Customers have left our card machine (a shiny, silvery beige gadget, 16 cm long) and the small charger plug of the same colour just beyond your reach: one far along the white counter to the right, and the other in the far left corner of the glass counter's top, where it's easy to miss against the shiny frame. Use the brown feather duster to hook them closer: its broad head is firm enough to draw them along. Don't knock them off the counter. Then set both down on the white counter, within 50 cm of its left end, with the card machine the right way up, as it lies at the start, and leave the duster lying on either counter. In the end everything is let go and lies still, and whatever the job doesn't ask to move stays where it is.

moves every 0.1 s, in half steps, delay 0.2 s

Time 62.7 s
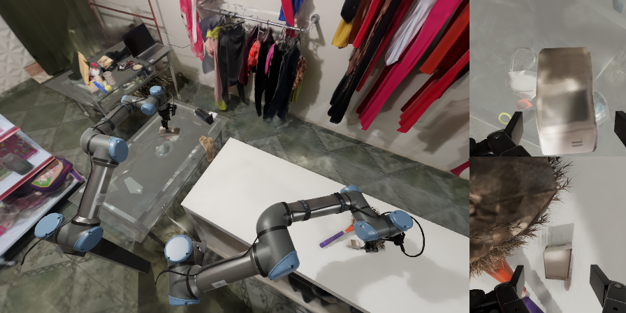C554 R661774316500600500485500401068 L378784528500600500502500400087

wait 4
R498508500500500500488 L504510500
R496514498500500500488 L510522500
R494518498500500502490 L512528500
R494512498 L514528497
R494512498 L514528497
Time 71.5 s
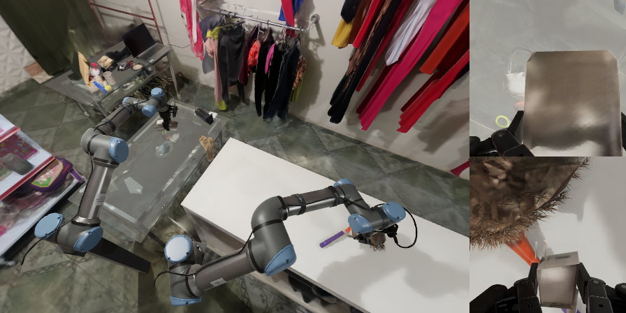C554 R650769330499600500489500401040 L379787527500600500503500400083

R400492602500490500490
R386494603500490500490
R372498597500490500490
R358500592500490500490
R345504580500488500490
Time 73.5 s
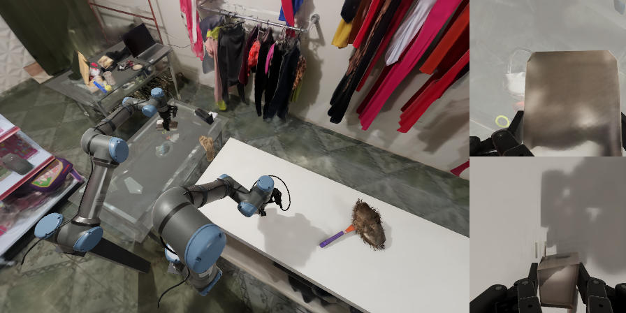C554 R534781359500600500518500402040 L379787527500600500503500400083

R496502500
hold
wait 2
L522500491
L584496461
L669492415
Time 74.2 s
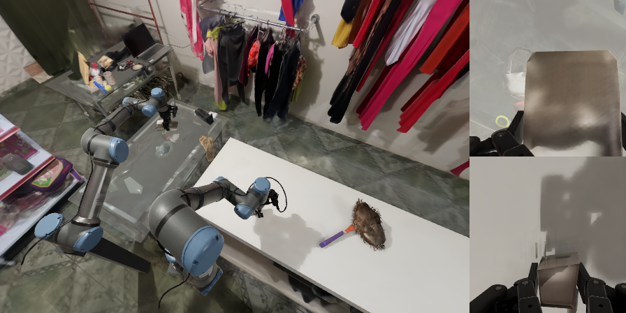C554 R533781358500600500519500402040 L380787527500600500503500400083

L747486360
L674486397
L697482364
L733478313
L707480332
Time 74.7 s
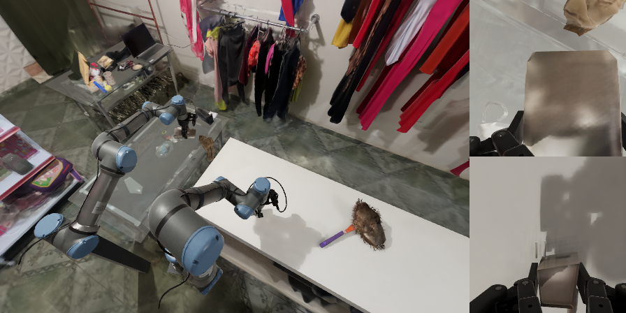C554 R532781358500600500519500402040 L418786505500600500503500400083

L691480314
L695480278
L670486299
L637482310
L622482309
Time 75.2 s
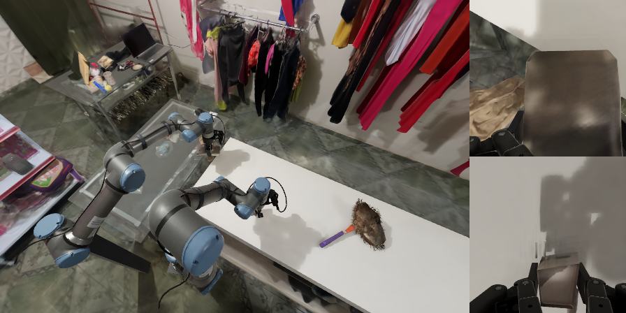C554 R532781358500600500519500402040 L469782454500600500502500400083

L605484330
L567486377
L541488420
L535492433
L507492486
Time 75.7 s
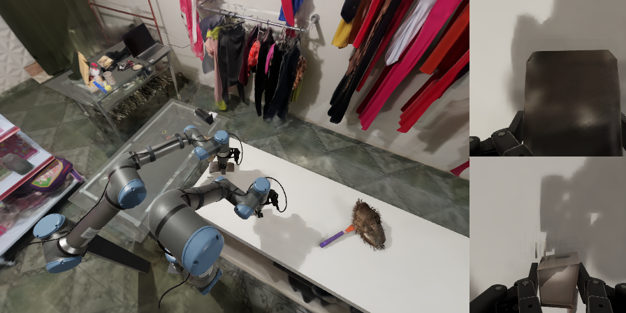C554 R532781358500600500519500402040 L489780421500600500503500400083

L500496502
L500496502
L500496502
hold
hold
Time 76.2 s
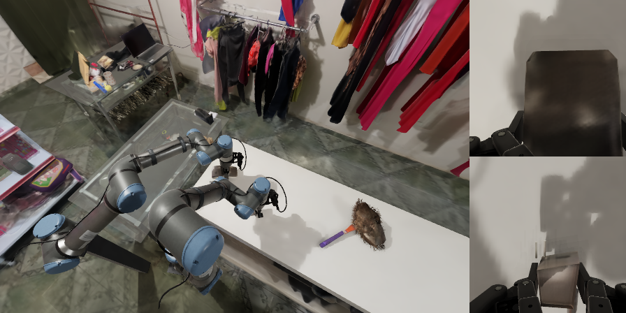C554 R532781358500600500519500402040 L490780420500600500503500400083

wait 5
R500506500 L500506500
R500510500 L500512500
R500514500 L500516500
R500512500 L500516500
R500510500 L500518500
R500508500 L498520500
R502506500 L498518500
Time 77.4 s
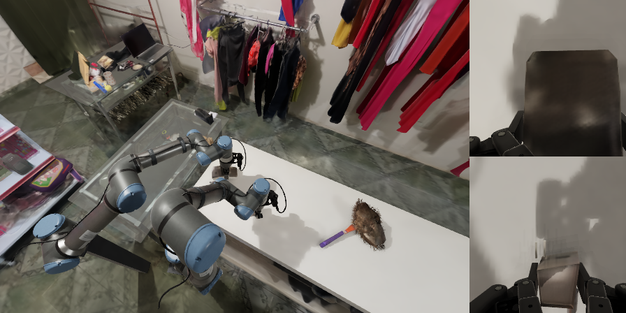C554 R532784358500600500519500402040 L490782420500600500503500400083

R502506500 L498516500
R502506502 L500512500
R500506500 L500514498
R500506500 L500514498
R500504500 L500514498
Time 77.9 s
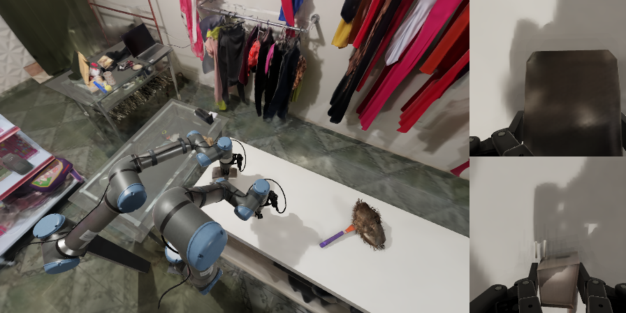C554 R532786358500600500519500402040 L490784420500600500503500400083

R502504502 L500514498
R502504500 L500514498
R500504500 L500514498
R500504500 L500512498
L500512498
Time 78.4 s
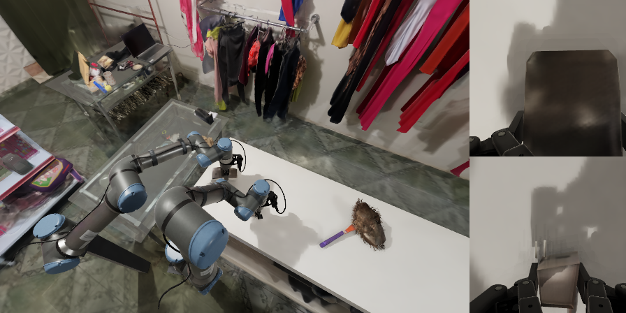C554 R532787358500600500519500402040 L490785420500600500503500400083

R502504500 L500512498
R502504500 L500512498
R500504500 L500512498
R500504500 L498514498
R500504500 L498514498
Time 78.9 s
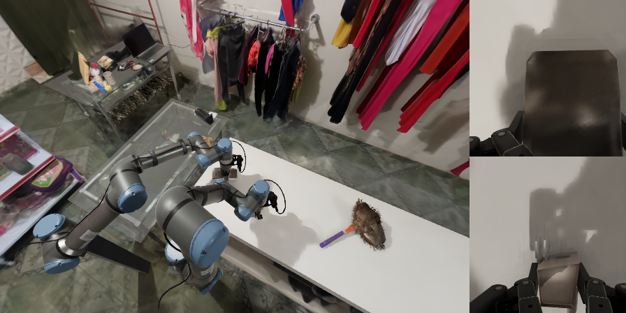C554 R532787358500600500519500402040 L490786420500600500503500400083

L500510498
L502504500
L500504500
L500506498
L500506498
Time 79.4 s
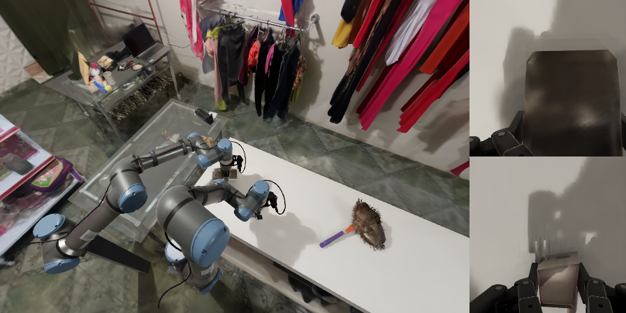C554 R532788358500600500519500402040 L490787420500600500503500400083

hold
hold
hold
hold
R500500500500500500536 L500500500500500500514
R500498500500500500536 L500498500500500500505
